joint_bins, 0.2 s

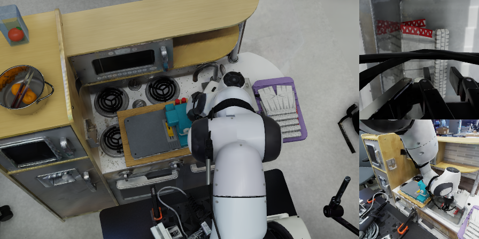R joints -11 72 -4 -85 14 162 -117, 638 -164 -32, 9 0 -100, -100 -4 -9, 29. Camera -21 131 1462, 41 -8 -91, -19 -98 0

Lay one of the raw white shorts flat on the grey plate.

128 128 128 128 128 128 128 88
